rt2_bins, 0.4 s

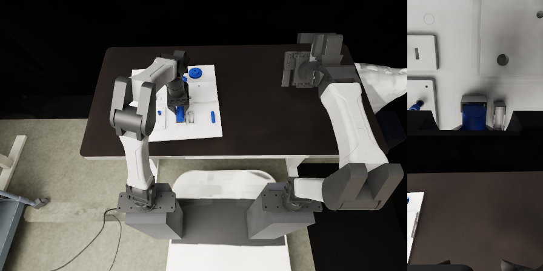R 335 -250 237, 77 1 -64, 0 -100 -1, 72. L 340 145 50, 12 1 -99, 7 -100 0, 29. Camera -192 38 848, 47 1 -88, 0 -100 -2

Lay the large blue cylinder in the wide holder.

0 128 128 128 128 128 128 5 131 128 123 128 125 128 255
